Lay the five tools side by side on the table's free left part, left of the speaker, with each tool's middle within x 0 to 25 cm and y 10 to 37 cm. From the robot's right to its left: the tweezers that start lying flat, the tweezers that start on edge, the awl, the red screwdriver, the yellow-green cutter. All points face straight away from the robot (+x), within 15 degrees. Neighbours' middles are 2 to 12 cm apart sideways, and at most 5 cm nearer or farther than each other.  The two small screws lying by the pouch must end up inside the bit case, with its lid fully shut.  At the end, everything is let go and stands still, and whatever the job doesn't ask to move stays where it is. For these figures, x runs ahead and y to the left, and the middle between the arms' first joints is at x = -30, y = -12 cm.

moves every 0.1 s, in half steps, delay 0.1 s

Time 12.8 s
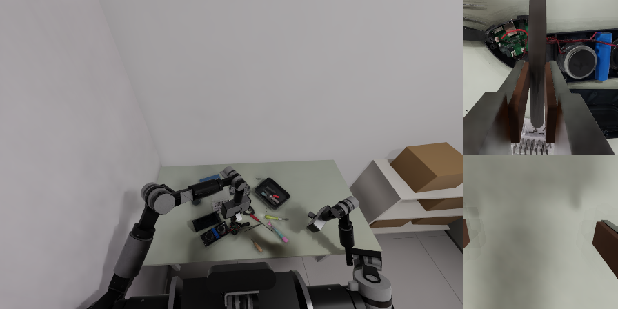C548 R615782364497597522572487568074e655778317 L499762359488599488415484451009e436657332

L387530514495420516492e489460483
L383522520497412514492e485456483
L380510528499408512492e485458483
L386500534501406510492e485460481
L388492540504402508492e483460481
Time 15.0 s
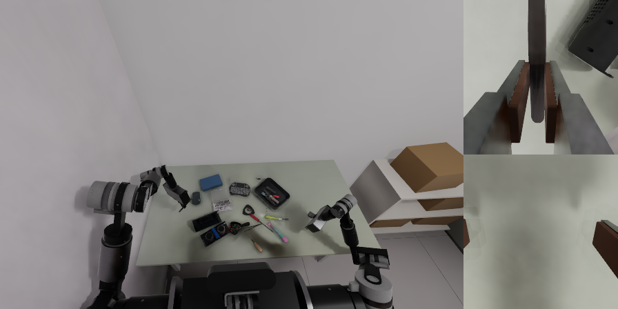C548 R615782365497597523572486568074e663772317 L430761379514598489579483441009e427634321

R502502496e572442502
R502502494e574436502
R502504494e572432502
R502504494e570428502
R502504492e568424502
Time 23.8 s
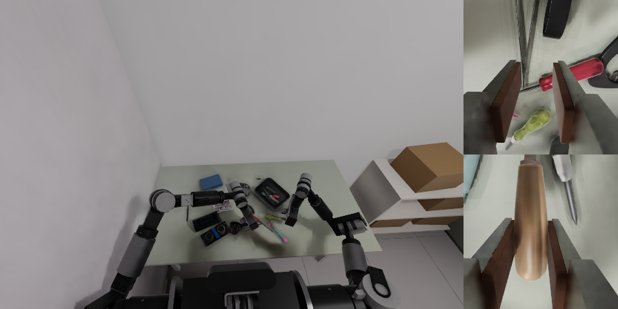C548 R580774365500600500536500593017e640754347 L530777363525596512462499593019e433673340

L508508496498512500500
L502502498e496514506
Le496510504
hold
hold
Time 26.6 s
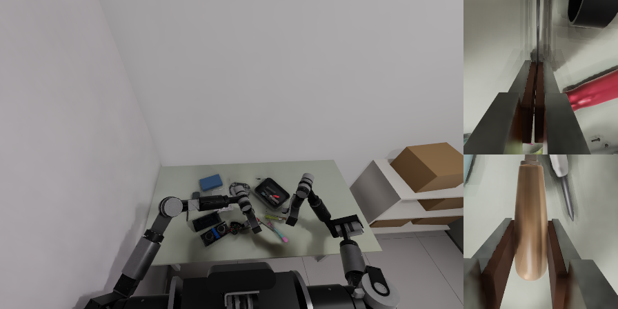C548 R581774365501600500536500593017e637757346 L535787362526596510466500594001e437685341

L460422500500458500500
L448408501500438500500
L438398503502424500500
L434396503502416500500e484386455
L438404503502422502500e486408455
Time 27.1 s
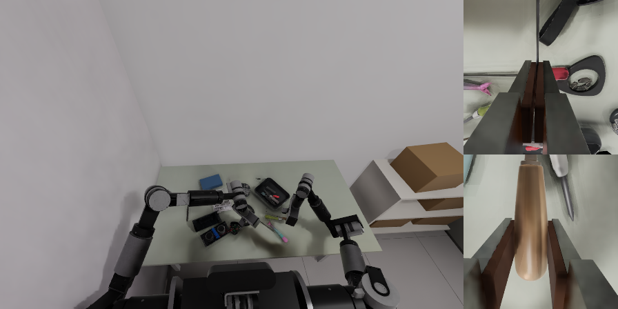C548 R581774365501600500536500593017e637757346 L522764362517596521421500562001e432661336

L448418501502432500500
L464442502502454500500
L480464503502474500500
L492484502500488500500
L498496500
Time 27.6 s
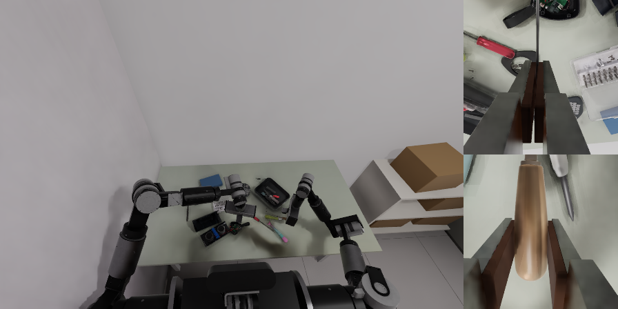C548 R581774365501600500536500593017e637757346 L512748362505596527402500519001e430645327

hold
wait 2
L494504502498496500500e500500500
L474516505496486504500e500500500
L449530511492472508500e502500500
L427540514487458509500e504500500
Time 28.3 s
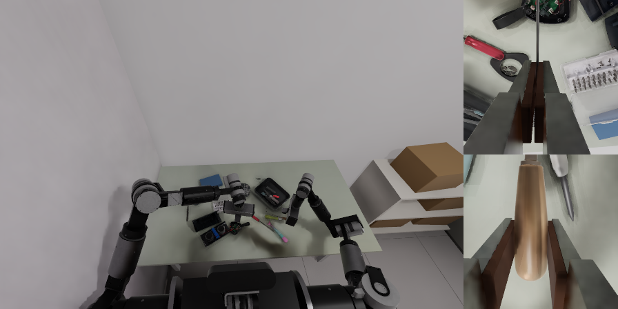C548 R581774365501600500536500593017e637757346 L507751363501597525401498511001e430645327

L405546515487444511500e504500500
L389548514487434513500e504502500
L379544514485424515500e506504502
L373538511487414517500e506506504
L371532509489408517500e504506504
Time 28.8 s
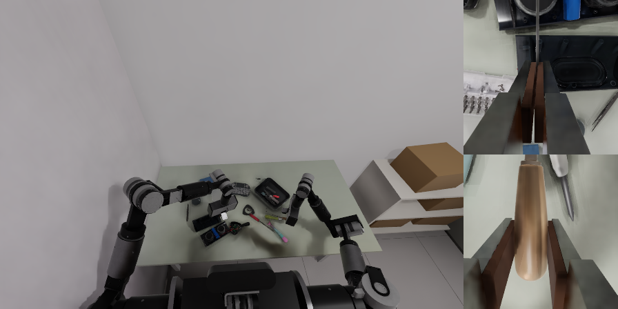C548 R581774365501600500536500593017e637757346 L478763367479598504414483451001e431645327

L375524507491404516500e504504504
L383514508495400516500e502504504
L391504508497398516500e500504506
L401496513499402514500e498504508
L415492518503406512500e496504508
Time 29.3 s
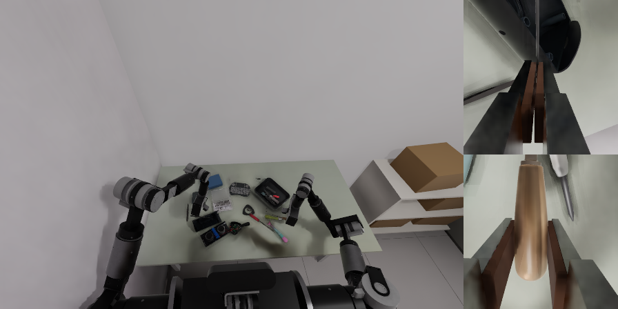C548 R581774365501600500536500593017e637757346 L446767369475593474492471405001e432646329

L425486522503408510500e496504508
L433482524504418508500e496504508
L440482527506426508500e496502506
L452480528506438506500e496502506
L461482526506450504500e496500504
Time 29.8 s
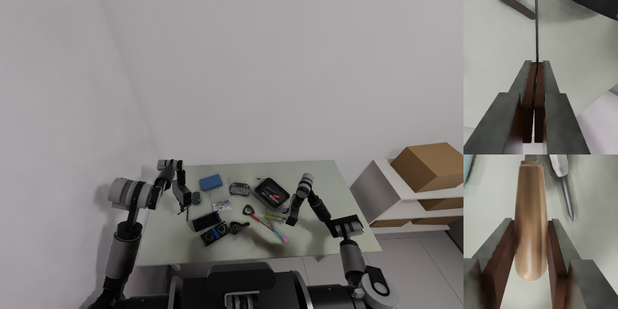C548 R581774365501600500536500593017e637757346 L427763375493593464566477428001e431647330

L473486519504464502500e496500504
L483492509502480500500e498500502
L494498504502494500500e500500500
hold
hold
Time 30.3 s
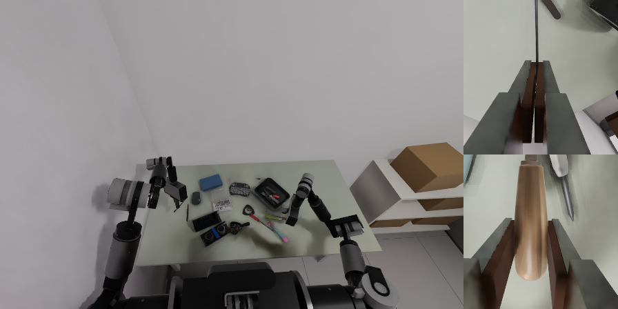C548 R581774365501600500536500593017e637757346 L422761378500594466581480444001e429647331

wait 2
R482500493 L500508500500492500500
R467500484 L500516500500484500500
R434502466 L500526500498476500500e461500514
R406502453 L500532500500468500500e451500517
R397502446e388520498 L502540498500460500500
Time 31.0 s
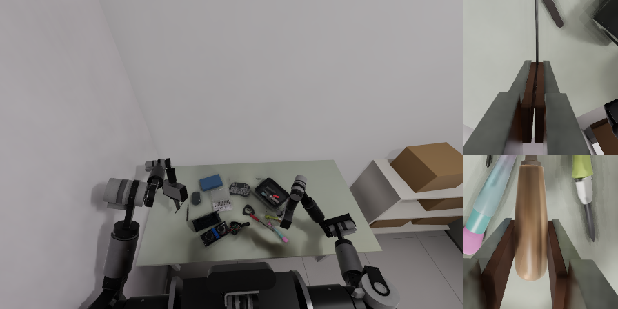C548 R570774360501600499537500593017e627759347 L422765378505594466588480457001e426648333

R393502446e384518492 L502548498498454500500
R387502444 L500552500500456500500e473514517
R391500444 L500550498500458500500e475512515
R391504444 L502544498500464498500
R391508444 L500542498500472500500
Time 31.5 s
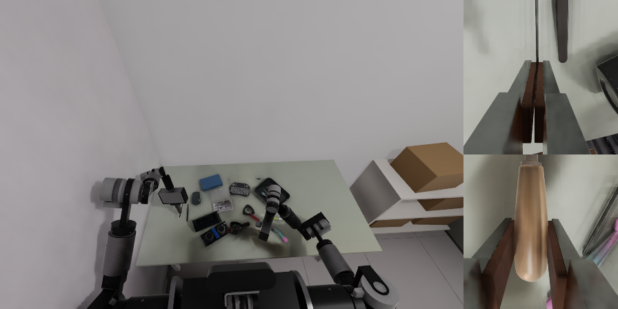C548 R540775345501600500537500593017e598762344 L423778378518594471598480496001e420651337

R406524451 L500536498498482500500
R416540456 L500534498498488500500
R449548471 L500524500500494500500e512518507
R471550482 L500518500e514516505
R486540491 L498514500
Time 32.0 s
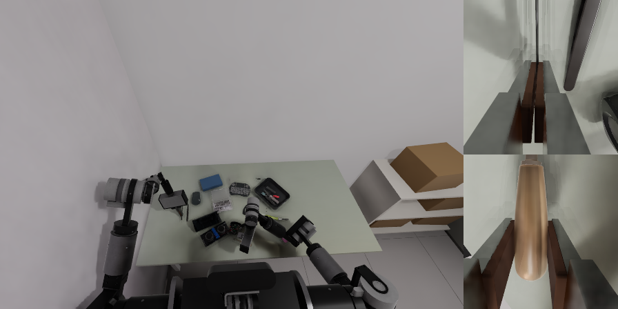C548 R519784335500600500536500593017e582765338 L423786378522594474597480509001e420655340

R498530498 L500510498
R502518500 L500508500
R502510500e497514486 L500506500
R500504500500498500514e493512486 L500502500500500500521
R498502498500500500512 L500502500500500500521
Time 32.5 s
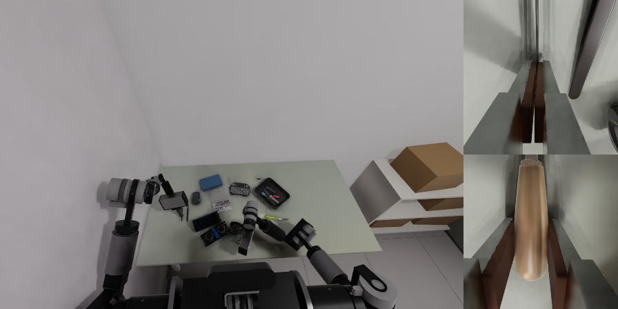C548 R519790334501600500536500593020e583768335 L422788378522594474597480510007e420657340

R500500500500500500505 L500502500500500500508
hold
hold
hold
R500492500 L500490500
R500484500 L500482500
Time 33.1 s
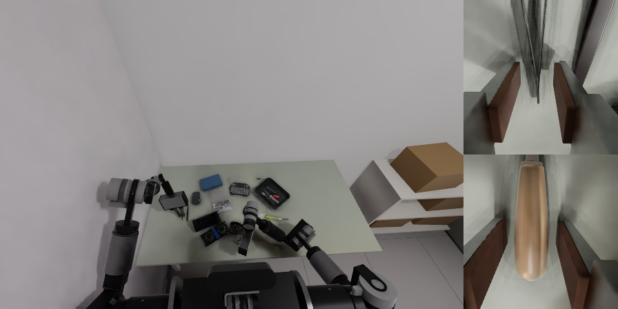C548 R519790334501600499536500593029e582768335 L423788378522594474597480510020e421656340

R508464508 L508456496502510500500
R517448517500498500500 L517432491504520502500
R536446534500496502500 L537422484508536502500
R553446549502494502500 L555418477510550505500
R571464564502492500500 L578438466512558505500
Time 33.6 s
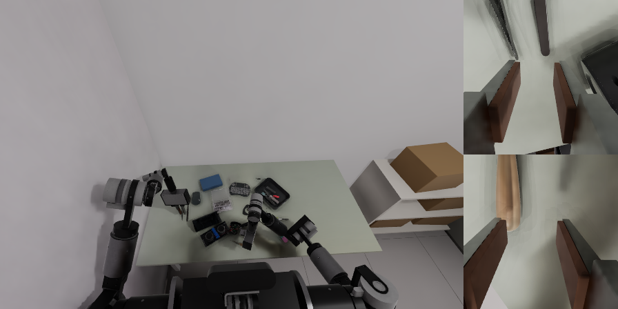C548 R525778339500600499533501594029e585763340 L429773375515595473597481488020e427647332

R578480572500492500500 L594460459514562503500e535448438
R586490579500492500500 L607482450512564501500e521458447
R588498577500492500500 L613494448512562499500
R590504579500492500500e585496513 L617498444512564497505
R588506579500492500500e580498506 L617500444512564497505e522484463
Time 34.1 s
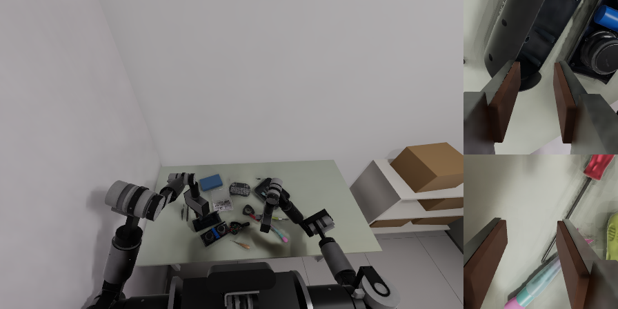C548 R547774359500600500524500597029e605758348 L456766363500598481573487433022e438636316

R577512564500494500500 L615502446512562495500e509490476
R567518556500496498500 L619502444510562493500
R546518538 L617510446510562493500
R527514523500498500500e513514489 L617518446508562492500e493522528
R511506511e493518488 L615528444507562490500e485544555
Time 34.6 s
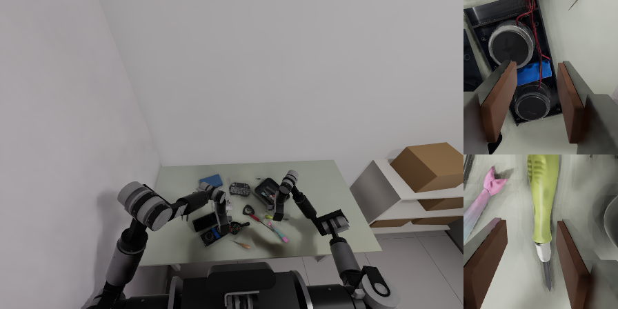C548 R564778374501600500519500598029e621758349 L488767348498600493521494402025e444637311

L615538446507562488500
L599540453503554488505
L584542458501546490505
Re484512491 L558532469500532494500
Re480516491 L535522480498520494500
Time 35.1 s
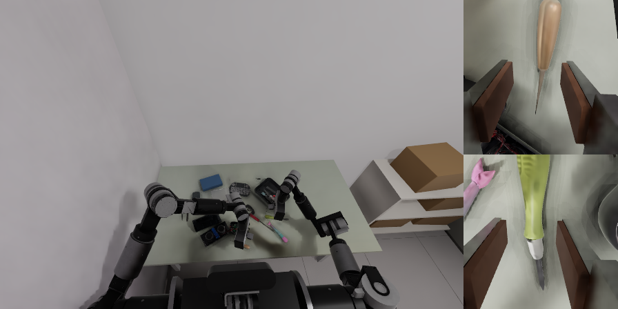C548 R565779375501600500519500598029e621760348 L515777337504600498470499405030e441655328

L517510491500508496500
L504504498
hold
hold
hold
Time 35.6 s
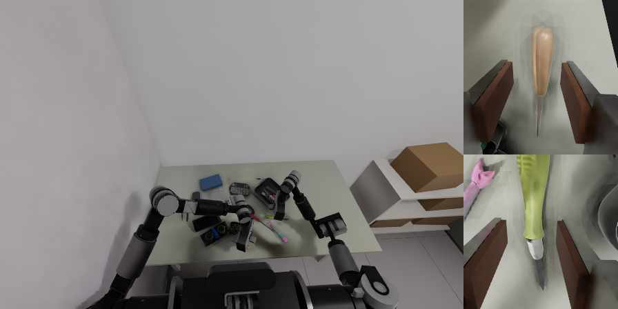C548 R564779375500600500519500598029e619761347 L518779335506600498465500406030e440661332

hold
hold
hold
R500508500 L500508498
R498514500 L500514498
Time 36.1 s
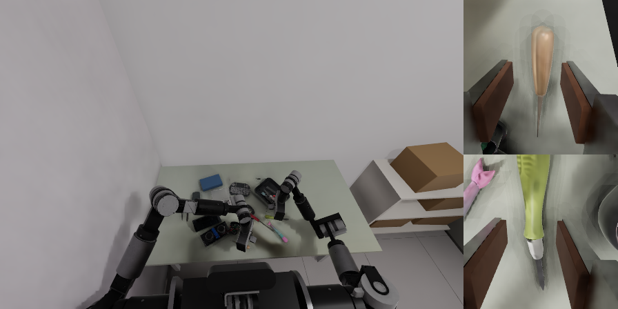C548 R564779375500600500519500598029e618762346 L518779335506600498465500406030e440662332

R496526500500496500500 L500528496500502500500
R496534502 L500540496
R498532500e493524482 L502536494498502500500
R500532500e491526480 L502530496
R498526498 L502522498
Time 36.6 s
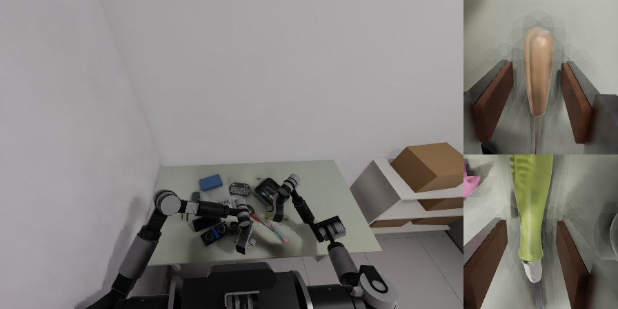C548 R564786375500600500517500599029e619766343 L518787334506600497463500407030e440670336

R500518498 L500514498
R500510500 L500508498
R500506500
R500504500500500500471e490508493 L500502500500500500470
R502502500500498500471e490506493 L500500500500500500470
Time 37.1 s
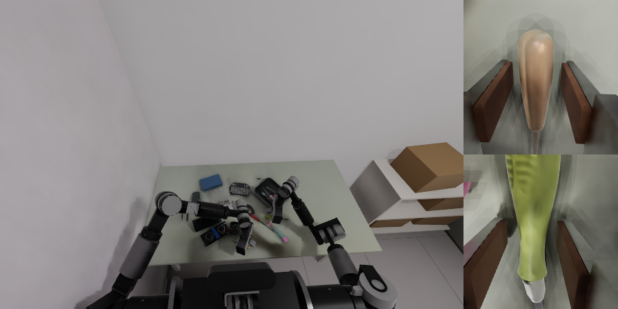C548 R563790375500600500517500599022e618768341 L518790334506600497463500407023e440674337

R500500500500500500485 L500498502500500500484e498510504
R500500500500500500485 L500498500500500500484
R500500500500500500485 L500500498500500500484
R500496500 L500492500
R500492500 L500484500
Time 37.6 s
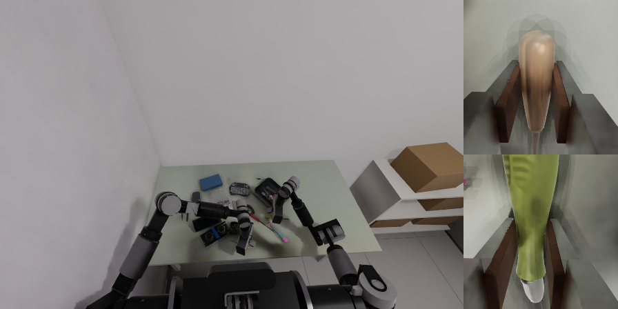C548 R564790375500600500517500599015e617769341 L518790334506600497463500407017e439674338

R500480500500496500490 L499462512500508500490
R500468500500494500490 L499442522500518500490
R498460502500480500490 L500424542500536500490
R498454502500464500490 L501408560500552500490
R500456502500458500490e493472522 L504402574500562498490
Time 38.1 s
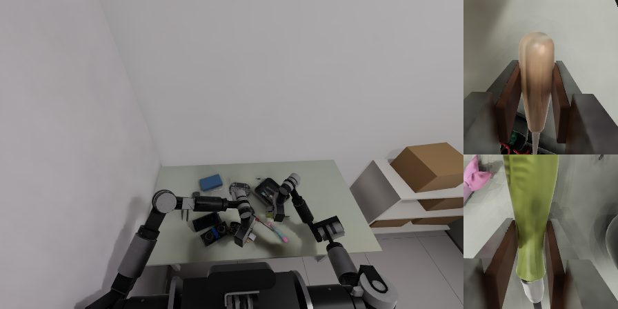C548 R563782374501600499504501600015e617765344 L518775341504600496443499418017e436671338

R500460502502454500490e495474518 L504400582500570498490
R498472502502466500490 L502410574500562498490
R500482502500480500490 L505422564500554498490
R502492500500490500490 L502448544500536500490
L503470526500520500490
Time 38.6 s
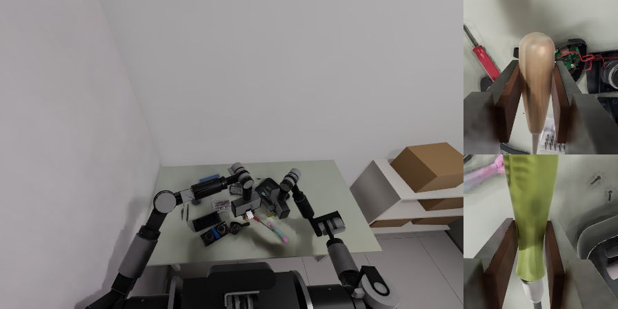C548 R563774375501600500474500597015e616759348 L518751360502600494407499462016e436671338

Re488506495 L501486512500510500490
Re488506495 L500496502
hold
hold
hold
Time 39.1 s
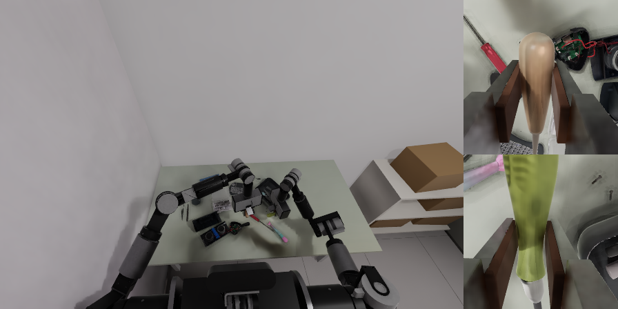C548 R564774374501600500473500596015e615759348 L519748362501600494405499469017e438671337

hold
hold
hold
L498502500500502500490e500498500
L490510497500508502490e498490498
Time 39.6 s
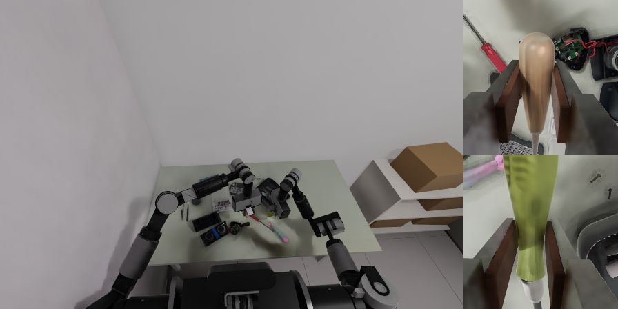C548 R564774375501600500473500596015e615759348 L519748362501600494405499469017e438671337

L478518495502514506490e498480494
L464526496501520510490e497470490
L446534497499524512490e497462488
L430538500497524514490e493456486
L412542505493522516490e493450482
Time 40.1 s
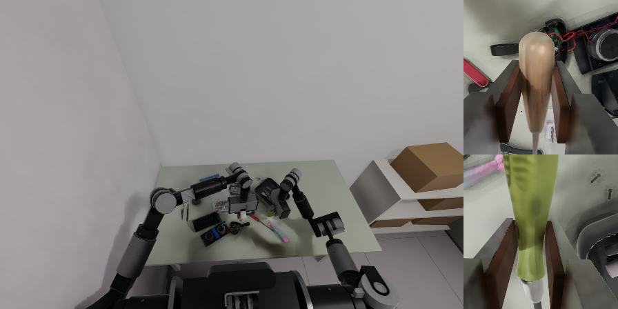C548 R564774375501600500473500596015e615759348 L509755360493600494401492486017e437664335

L393542510491516516490e491446478
L377536516491512514490e487442475
L369528519491506510490e485442473
L359518523492498506490e485440471
L359504525494492502490e486442469
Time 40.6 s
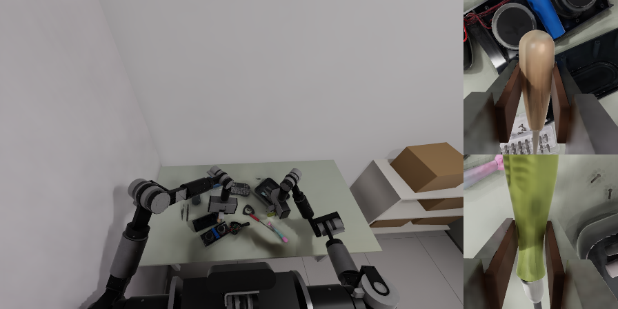C548 R564774375501600500473500596015e615759348 L478765364481597487402480499017e434650329

L356494526496486500490e486446469
L362484527500484496490e486450469
L368476527504480492490e484450467
L385472522509478490490e484456469
L393470518510478493490e485462471
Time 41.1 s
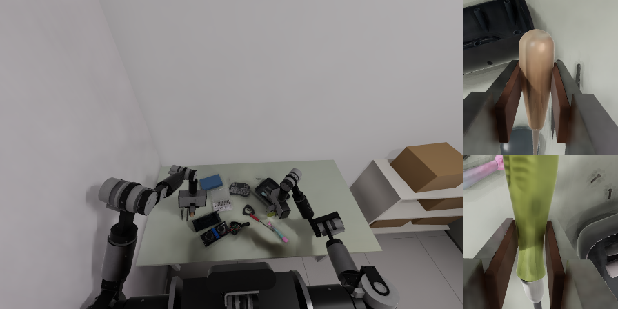C548 R564774375501600500473500596015e615759348 L441763371486598484402484486017e430636321

L411470517510480493490e487468475
L427474512510484493490e487474479
L445478509508488494490e491480483
L470486506506492496490e495488490
L488496501e498496496
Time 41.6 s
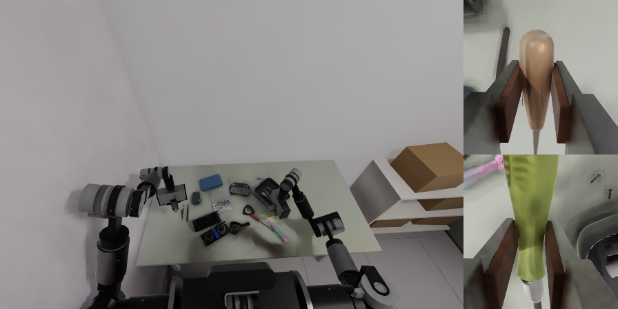C548 R564774375501600500473500596015e615759348 L421756374495599491405492470017e427628315

hold
hold
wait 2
R484500491 L498510500500504500490
R469500480 L496520500498506502490
R436500461500496500490 L494532500498508502490
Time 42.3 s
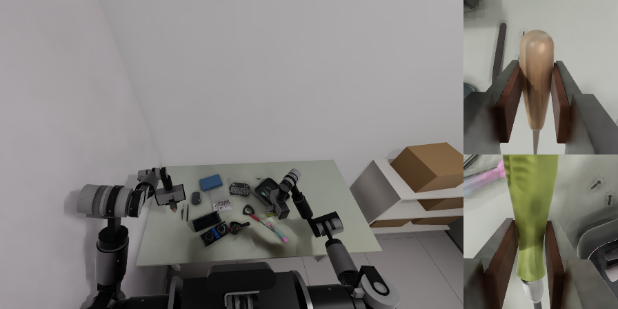C548 R562774373501600500473500596015e612760347 L420757374495600492405493471016e426628315

R411502443500494500490 L492540500500510502490e459508526
R399502435500494500490 L490552497500514502490e450512533
R395502432500492500490 L490560497498516500490
R393502432500492500490 L488564495498516502490
R395502434500494500490 L490564497500516502490
